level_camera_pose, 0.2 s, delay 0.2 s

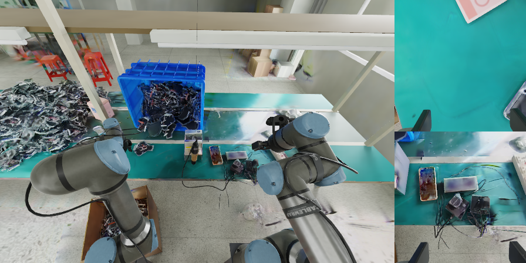R 315 561 445, 0 89 45, 100 -1 1, 88. L -468 895 634, -1 100 0, 19 0 98, 87. Camera 967, 1 71 70, 100 -1 0
R579640361500589545600499501088 L383724409499600500519500598087

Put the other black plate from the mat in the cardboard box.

L406725436500600499503501600087
